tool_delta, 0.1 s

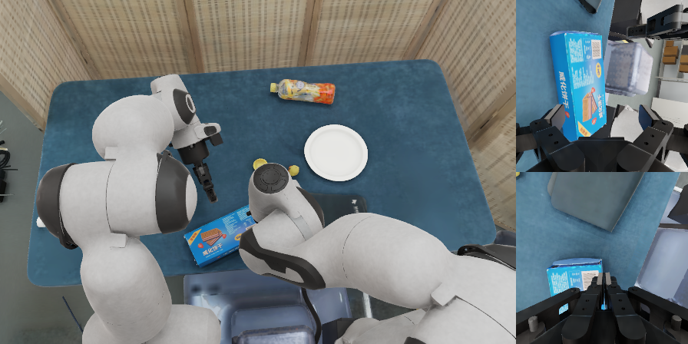R 29 1024 299, 0 100 0, 40 0 -92, 1. L -119 1006 378, 33 61 -72, 22 -79 -56, 85. Camera 1151, 1 91 41, 100 -1 0

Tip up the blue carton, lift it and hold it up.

R493496511500500498499 L503493503496501499500
